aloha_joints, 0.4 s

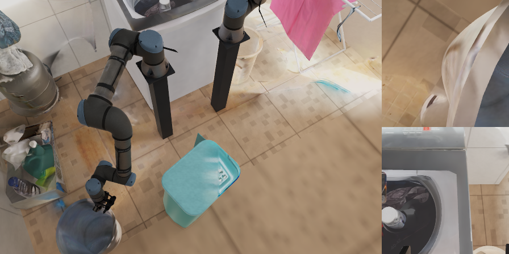R joints -71 -53 -112 -78 81 16, 371 -308 1251, 46 -1 -89, 1 -100 2, 87. L joints 45 -184 -63 -16 88 -79, -409 849 363, -7 10 -99, -55 82 13, 7. Camera -990 609 2194, 38 -23 -90, -50 -87 1
[0.786, -3.208, -1.091, -0.287, 1.544, -1.381, 0.08, -1.239, -0.932, -1.959, -1.369, 1.408, 0.279, 1.00]

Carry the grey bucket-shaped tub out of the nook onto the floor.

[0.784, -3.224, -1.063, -0.299, 1.545, -1.386, 0.00, -1.239, -0.932, -1.959, -1.369, 1.408, 0.279, 1.00]
